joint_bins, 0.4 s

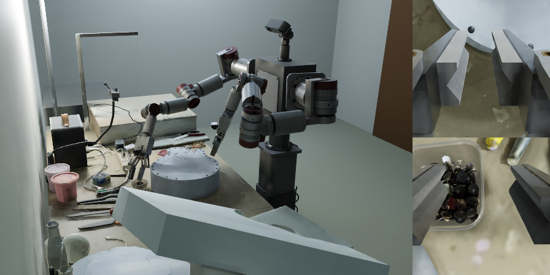R joints 162 -82 -109 -18 49 58 -26, 646 -101 48, 40 46 -79, 58 -80 -17, 44. L joints 1 74 -17 -113 -76 92 -77, 332 112 220, 22 -27 -94, -58 -81 10, 17. Camera 943 1676 895, -32 -88 -34, -94 34 0

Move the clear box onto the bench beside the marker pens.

126 142 129 67 118 174 164 222 128 128 128 128 128 128 128 52
